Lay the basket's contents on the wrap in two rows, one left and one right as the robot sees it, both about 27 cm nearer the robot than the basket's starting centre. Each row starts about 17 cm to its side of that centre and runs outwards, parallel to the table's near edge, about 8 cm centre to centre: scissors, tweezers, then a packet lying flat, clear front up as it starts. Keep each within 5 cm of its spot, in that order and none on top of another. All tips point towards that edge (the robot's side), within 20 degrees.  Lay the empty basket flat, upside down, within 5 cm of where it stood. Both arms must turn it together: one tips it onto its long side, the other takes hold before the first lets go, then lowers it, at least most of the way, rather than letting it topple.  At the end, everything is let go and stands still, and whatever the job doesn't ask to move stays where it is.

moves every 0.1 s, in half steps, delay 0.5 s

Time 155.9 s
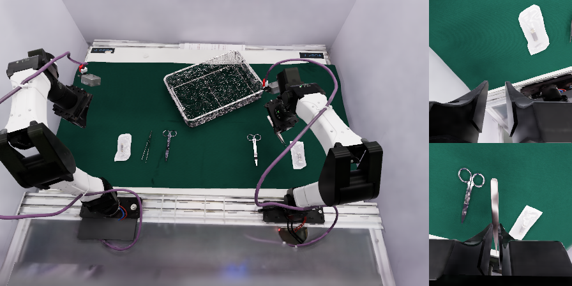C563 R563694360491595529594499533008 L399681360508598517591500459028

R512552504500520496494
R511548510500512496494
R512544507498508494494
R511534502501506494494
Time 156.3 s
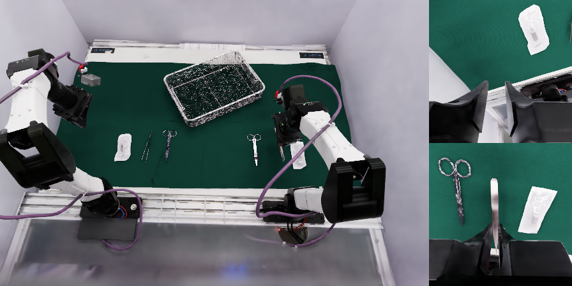C563 R567702352495596529600502509008 L399681360508598517591500459028

R511528502501506494494
R512528500500506493494
R512532500498506494494
R511534495496506493494
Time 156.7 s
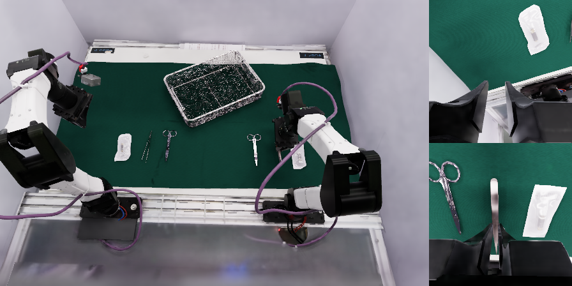C563 R567709351497596526600503501008 L399681360508598517591500459028

R513532494496506493494
R511524495498506494494
R513520494501506494494
R513516494501506494494
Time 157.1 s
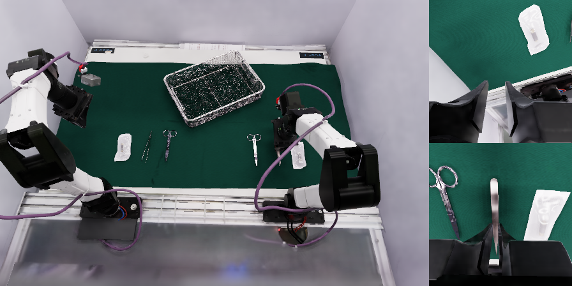C563 R567711352497597526600503501008 L399681360508598517591500459028

R512514492501504494494
R513512494501504494494
R512512492501504494494
R510510493501504494494
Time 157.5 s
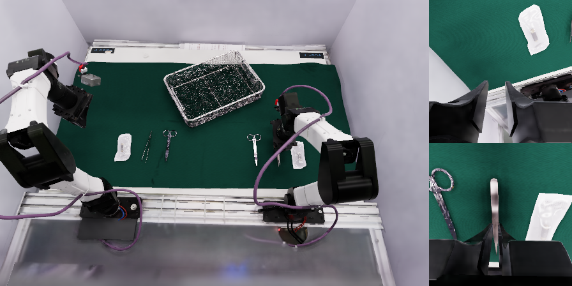C563 R567714352497597524600503501008 L399681360508598517591500459028

R508506497501504494494
R504500502
R502498503
hold
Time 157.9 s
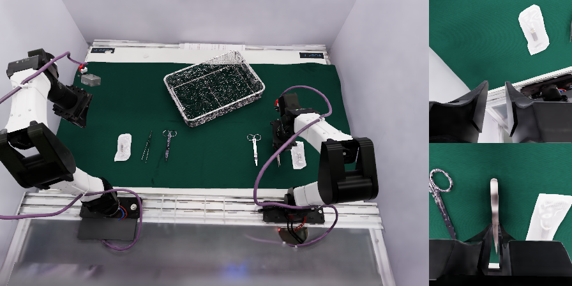C563 R567715352498597524600502500008 L399681360508598517591500459028

hold
hold
hold
hold
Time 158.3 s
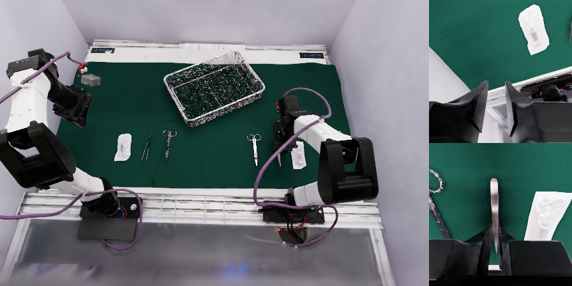C563 R569716351501597524600500498008 L399681360508598517591500459028

hold
R499500498498500501522
R499500498498500501522
R499500498498500501519
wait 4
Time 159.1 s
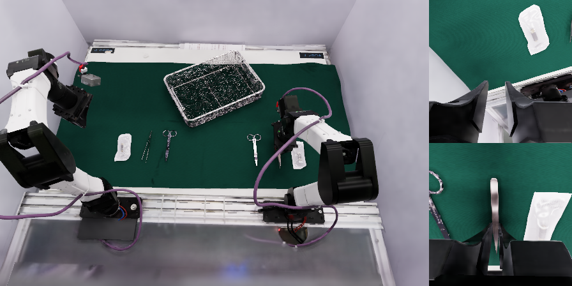C563 R569716352501597525600499498018 L399681360508598517591500459028

R499476498506500501500
R499454498511500502500
R497412499519500504500
R498382501527500504500
R494360516529498505500
R492350529529496505500
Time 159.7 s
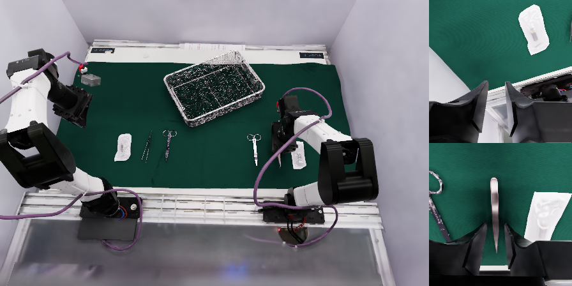C563 R569715352501597525600499498028 L399681360508598517591500459028

R487362549521490503500
R483376566516486502500
R480410575508484502506
R480434580504482500506
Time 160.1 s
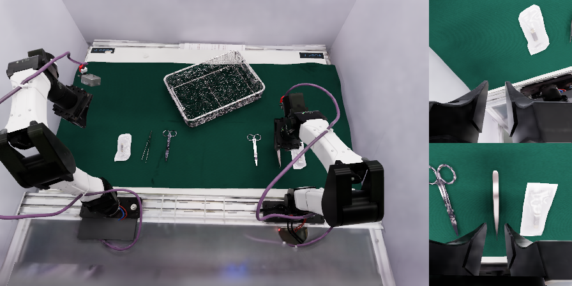C563 R569704352500594535600501498028 L399681360508598517591500459028

R477454579502482499505
R482466557504484500500
R479462564507484500500
R476464570510482501500
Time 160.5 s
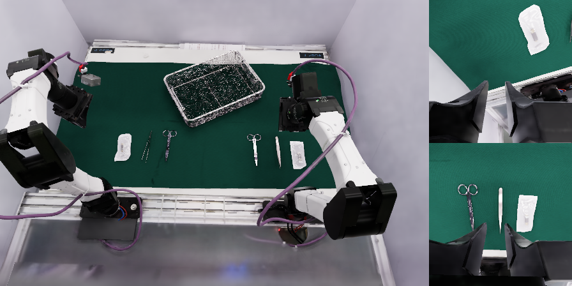C563 R568682360498587549600503500029 L399681360508598517591500459028

R472458592510480501500
R475468576510482501500
R472472575510482501506
R470472579510482501506
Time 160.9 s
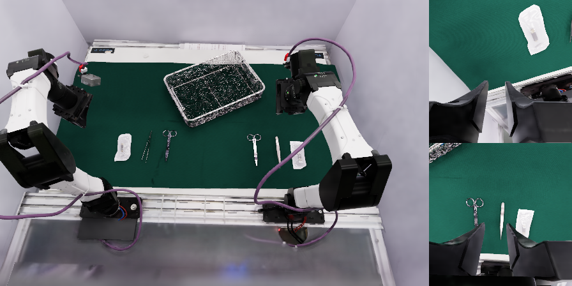C563 R566676371496588548600502504034 L399681360508598517591500459028

R465466597513480501500
R470474579512482500500
R470482575510480501500
R467482578512480500500
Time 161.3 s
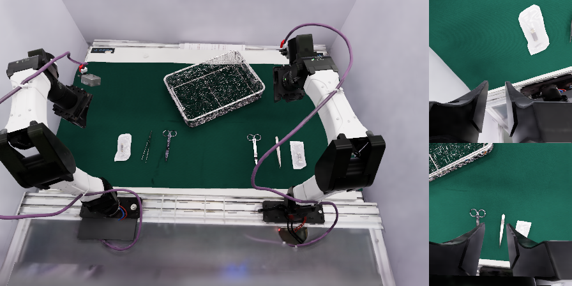C563 R564673381494587549600502509035 L399681360508598517591500459028

R464476599514478500500
R469484577512482500500
R466492577510482501507
R466494579512480500507
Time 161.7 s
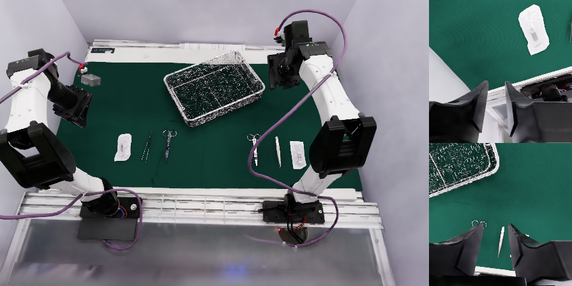C563 R562671392491586550599501515040 L399681360508598517591500459028

R460490597514478500505
R465494575513480501500
R464502573510480501500
R464504576513480501500
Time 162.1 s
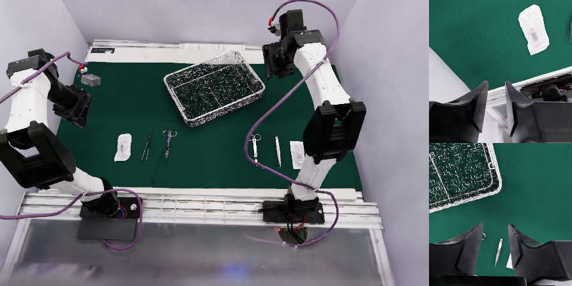C563 R559671403489585552598500520041 L399681360508598517591500459028

R458500597517478501500
R462504574513480501500
R461514573513480501507
R461516573514478500507
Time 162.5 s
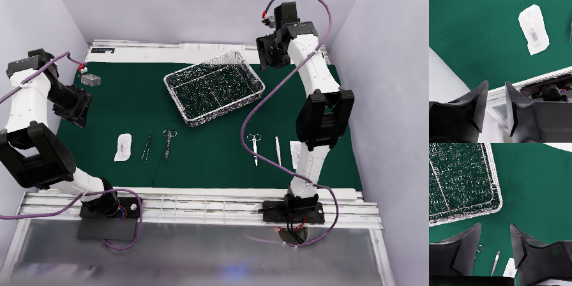C563 R556672414486584553597499526046 L399681360508598517591500459028

R457518585517478501505
R456534583514478500500
R459544569510480501500
R464544554507482500500
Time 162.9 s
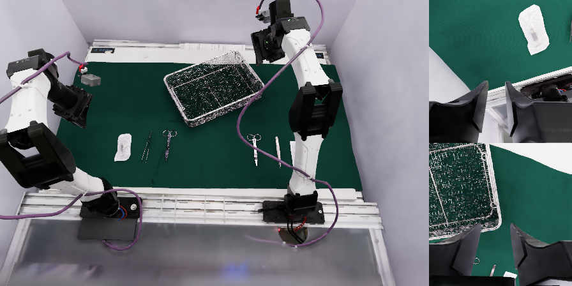C563 R553675425483582554595498532047 L399681360508598517591500459028

R467526545508484502500
R472514535508486502500
R476510525508488502500
R478512517506490501500
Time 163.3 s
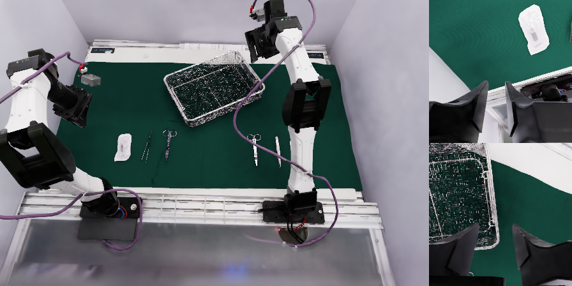C563 R550682435481581555593497537053 L399681360508598517591500459028

R478514514503490501500
R478520514503490501500
R479522516503490501500
R480518513503490501500
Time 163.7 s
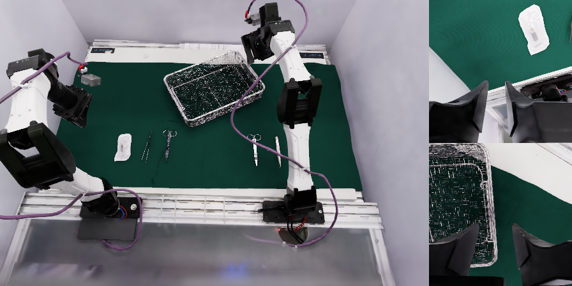C563 R548689440479582554591497541053 L399681360508598517591500459028

R480514513504492502500
R480510513504492502500
R480506513504492502500
R480504513504492502500
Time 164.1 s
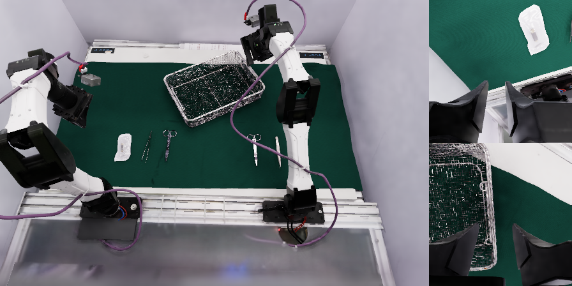C563 R548692441479582553591496542053 L399681360508598517591500459028

R478500514505492504500
R479496511507492503500
R479492509507492503500
R482492509507492503500
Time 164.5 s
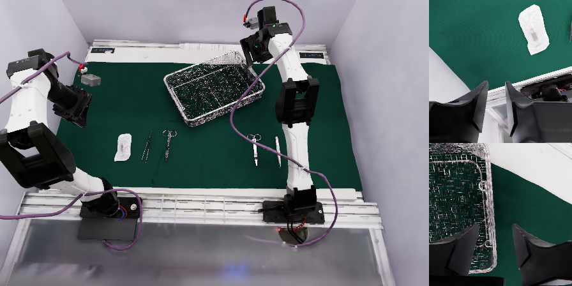C563 R548694441479583552591497542053 L399681360508598517591500459028

R487492509506494501500
R492494510506498501500
R499494510
R502498506
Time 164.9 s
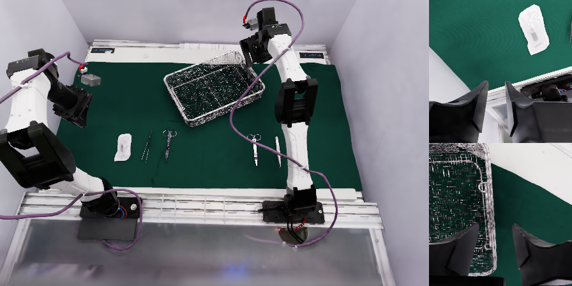C563 R547695441479583551590497543053 L399681360508598517591500459028

R502500503
hold
R503502498
R503504498
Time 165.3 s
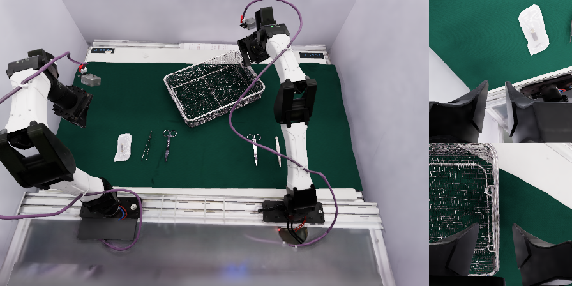C563 R545694442476582552589497546053 L399681360508598517591500459028

R503504498
R503504498
R503504498
R503502498
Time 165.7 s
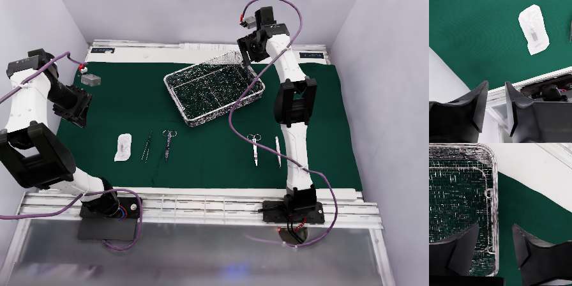C563 R545694442476581553589497545053 L399681360508598517591500459028

R503504498
R503504498
R499516506498498501500
R494530513
R493550514497496502500
R491562515496496500500
R493556512496496500500
R494548509497498502500
R494540506497498502500
R494526506
R495526503497498502500
R496530500
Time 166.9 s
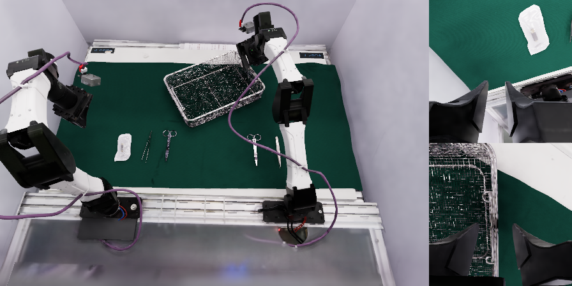C563 R545701443476583550589498546053 L399681360508598517591500459028

R496530500496496500500
R494524502
R494524502496498500500
R495522503
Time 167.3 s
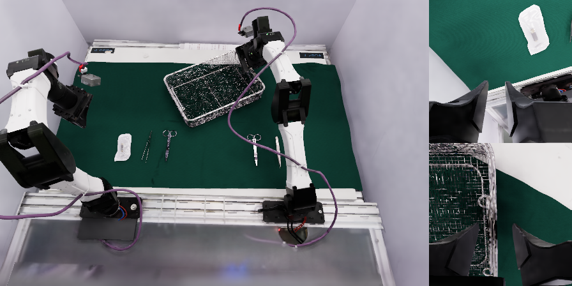C563 R545706444477584549589498546053 L399681360508598517591500459028

R495514503
R494506499
R496498500
R496498500
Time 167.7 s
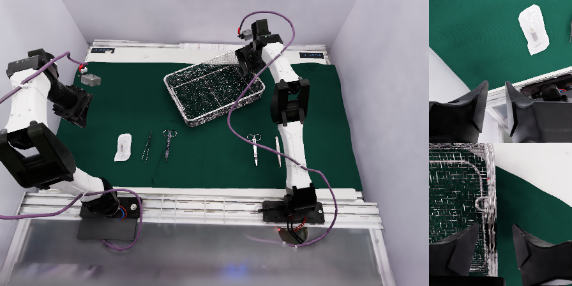C563 R545710444477585547589499546053 L399681360508598517591500459028

R496498500
R496498500
R496498500
R496498500
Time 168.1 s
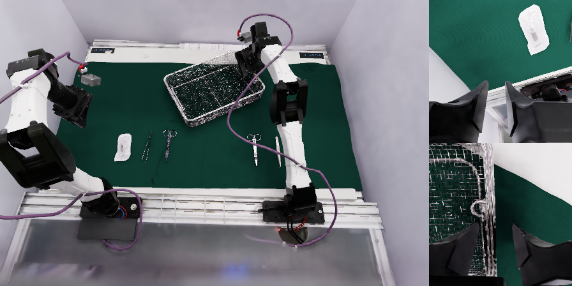C563 R545713444477586546589499546053 L399681360508598517591500459028

R496498500
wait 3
R498498501500498500460
R498498501500498500460
R500498500500498500460
R501502494497500499486
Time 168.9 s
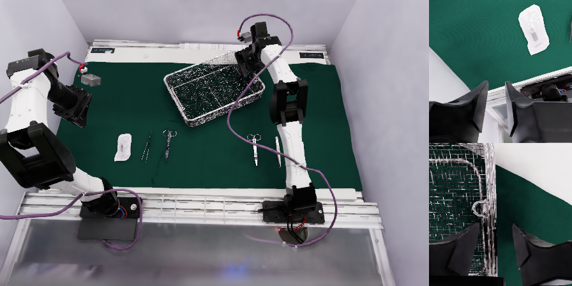C563 R544713444476585546589500546053 L399681360508598517591500459028

R507502496497502499492
R507502496497502499492
R505502497497500499492
R505502497
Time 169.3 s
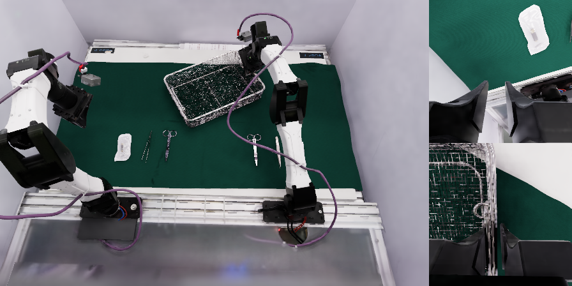C563 R544712445475585547588500547012 L399681360508598517591500459028

R505502497
R505502497
R502502496
R502502496
R501502497
R502502496
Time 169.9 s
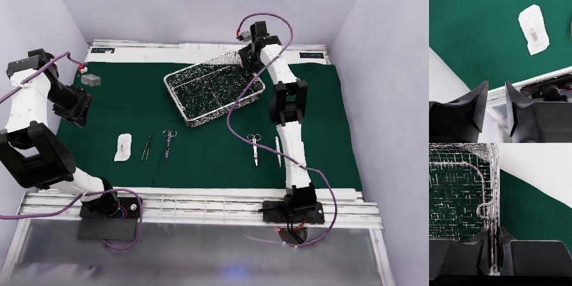C563 R543712445475585546588500547009 L399681360508598517591500459028

R501502497
R500502496
R500502496
R501502497
R501502497
R501502497
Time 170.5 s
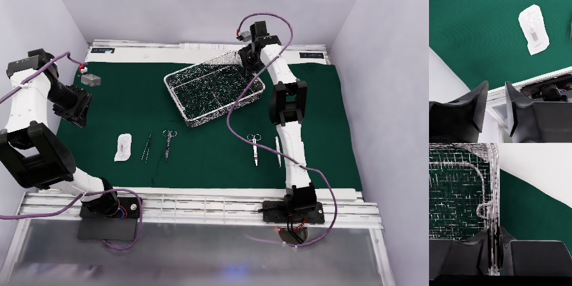C563 R543712445475585546588500547009 L399681360508598517591500459028

R507504478493506497492
R518506462488512493492
R527508442482520490492
R535510429474526489492
R538510423468530487492
R539510417461532485492
R540506407458534482492
R541500402455536482492
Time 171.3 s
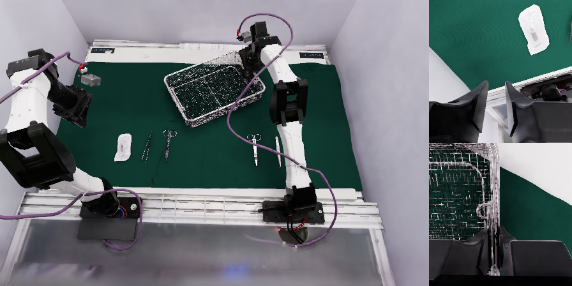C563 R544712443476586546589500546009 L399681360508598517591500459028

R536470419467530486492
R528440441482524490492
R519432464493516493492
R513404487511512498492
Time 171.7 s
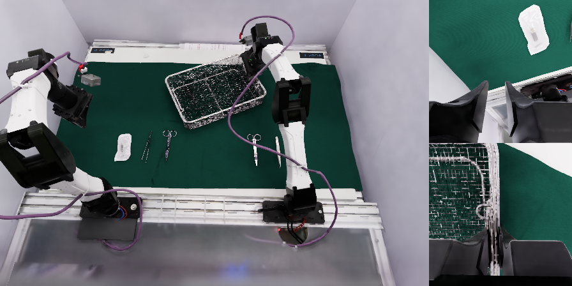C563 R547712437482590539592502540009 L399681360508598517591500459028

R508376502522510500492
R505350516534508504492
R503358519534508504492
R499372524534506504492
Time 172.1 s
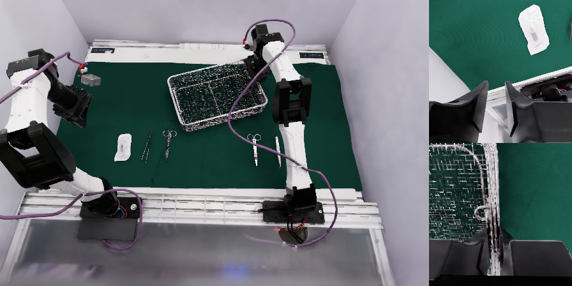C563 R550711426490596525595503530009 L399681360508598517591500459028

R493366533541506509492
R485352539549504516492
R485356539549504516492
R482362538547504517492
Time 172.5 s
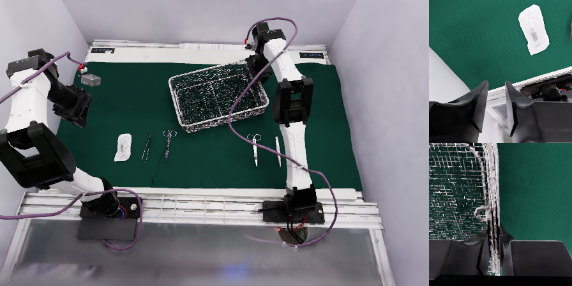C563 R552706422492597522596501528009 L399681360508598517591500459028

R473354543551504524492
R464350559559502528492
R464364554555502529492
R464370552549502528492
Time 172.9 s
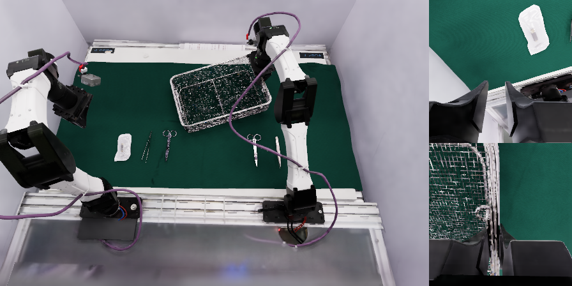C563 R554701422495596527596497529009 L399681360508598517591500459028

R459356565558502531492
R460364559554502532492
R461368554551502531492
R464368547546502530492
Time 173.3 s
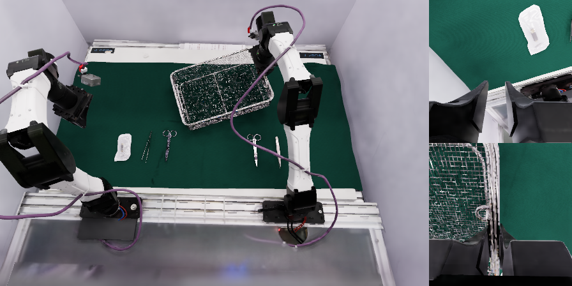C563 R554694424496594535595494529009 L399681360508598517591500459028

R462370544546502530492
R455358567556498535492
R455358567556498535492
R456360564555500533492
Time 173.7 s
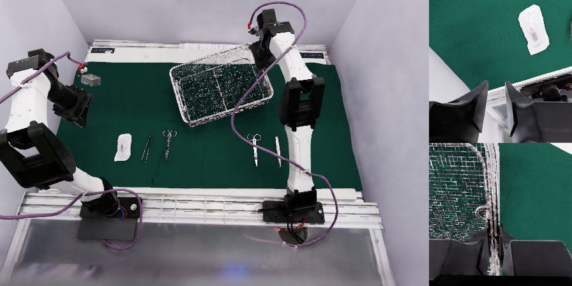C563 R554692427494591542595492529009 L399681360508598517591500459028

R457362552549500535492
R458366542545500533492
R451354565557496537492
R451354565557496537492
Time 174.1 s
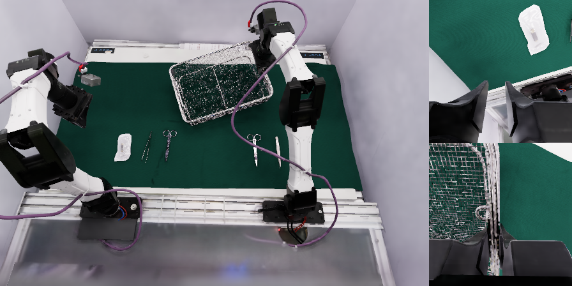C563 R553691429494589545595491530009 L399681360508598517591500459028

R452356562554498536492
R458364553548498533492
R461374547544498531492
R454370568554496536492
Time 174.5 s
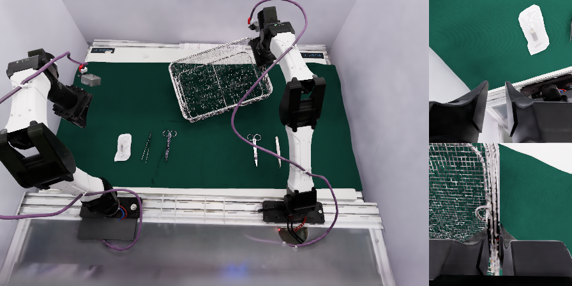C563 R553690431493587549595491530009 L399681360508598517591500459028

R454370568553496535492
R456370564553496535492
R461368554548498531492
R454362573559494536492
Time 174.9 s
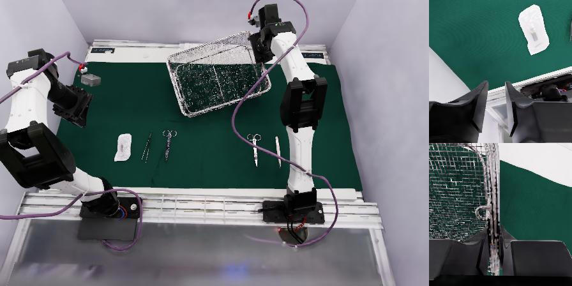C563 R551686435489583555595492530009 L399681360508598517591500459028

R456364569555496533492
R458362563553496535492
R461360554550496532492
R462364548546496530492
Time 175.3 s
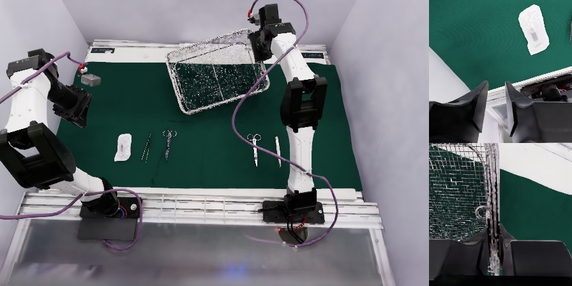C563 R550686438487579559595493531009 L399681360508598517591500459028

R462366548546496530492
R455364574558494534492
R454366573558496534492
R460370567554496532492
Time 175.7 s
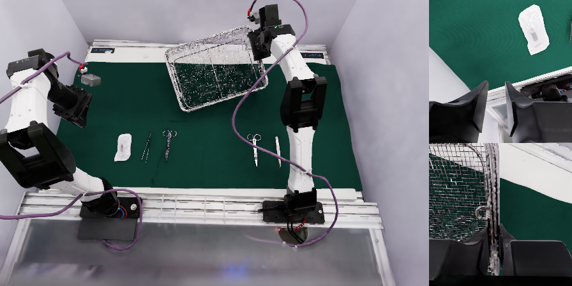C563 R549686441485576563595493532009 L399681360508598517591500459028

R457374580559496533492
R460380574554496532492
R453380597566494536492 L509496528507504493505
R457388585559494536492 L507496529507504493505
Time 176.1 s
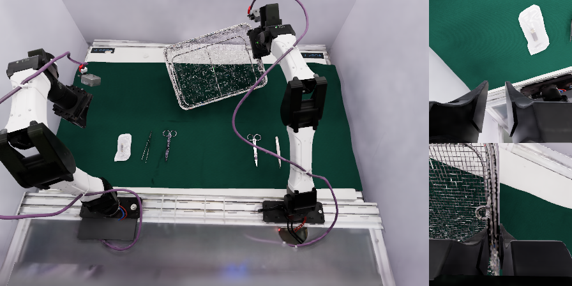C563 R548684444481573566594494533009 L399681360508598517591500459028

R454398601566492539492 L515492557513506487500
R454414599564494537492 L522486579519510481507
R455428600564494540492 L529480600525512476507
R459438591560494537492 L537480605529516474505
